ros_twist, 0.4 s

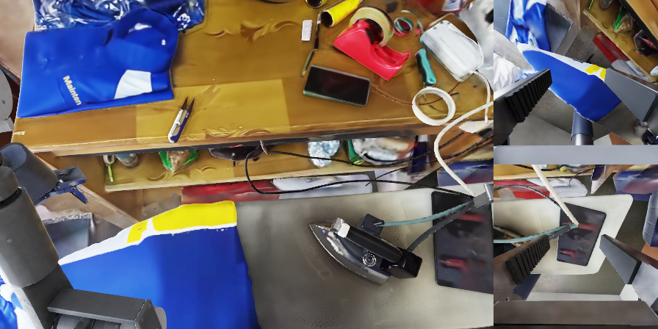R 443 -407 29, -6 3 -100, 0 -100 -3, 74. L 450 404 84, -9 1 -100, 63 -77 -6, 75. Camera 311 96 685, 34 -3 -94, -5 -100 1

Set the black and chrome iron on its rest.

right_twist: {linear: {x: -0.010, y: 0.079, z: 0.043}, angular: {x: -0.07, y: 0.12, z: 0.34}}
right_gripper: {position: 0.074}
left_twist: {linear: {x: 0.005, y: -0.003, z: 0.004}, angular: {x: 0.00, y: 0.00, z: 0.00}}
left_gripper: {position: 0.075}
